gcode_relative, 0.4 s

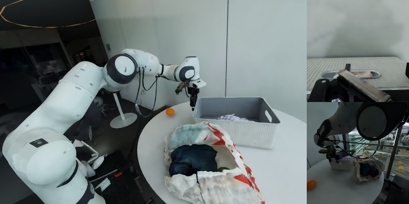R 748 199 126, 0 2 -100, 80 61 1, 88. Camera 190 -397 564, 37 84 -39, 86 -47 -20

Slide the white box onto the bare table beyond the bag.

G91 G1 X32.1 Y-34.6 Z1.9 A0.7 B-3.4 C-3.4 S87.9
